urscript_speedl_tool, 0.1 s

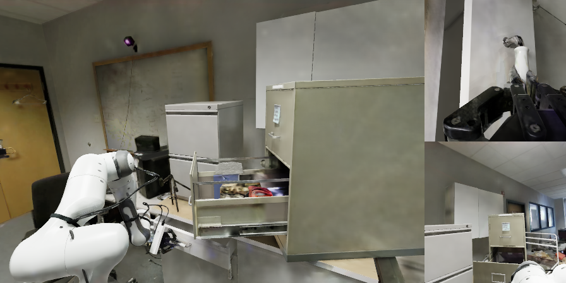R -225 823 1016, 79 52 32, -29 78 -55, 13. Camera 739, -1 22 97, 100 4 0

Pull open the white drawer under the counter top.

speedl(in_tool([0.048, 0.108, -0.085, -0.37, -0.01, -0.22]), a=5)
rq_move(255)
